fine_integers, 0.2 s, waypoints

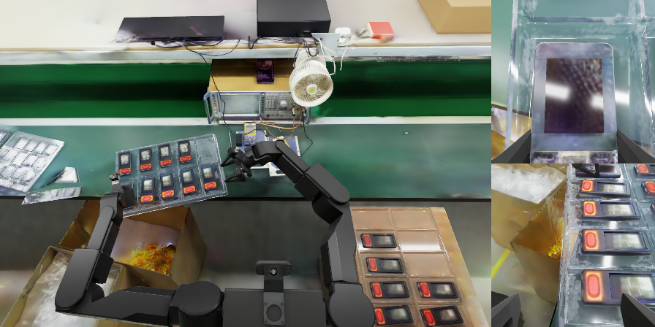R 489 163 899, -23 85 -48, 96 26 0, 70. L 443 580 777, 55 14 -82, 24 -97 0, 54. Camera -123 48 1860, 56 3 -83, 2 -100 -3
48887,16337,89887,-13148,-17253,-7858,6954,44254,58025,77704,-29106,-3601,-9047,5363

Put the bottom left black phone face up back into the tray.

48894,16330,89878,-13158,-17250,-7856,7000,44353,57913,77592,-29132,-3508,-9165,6558
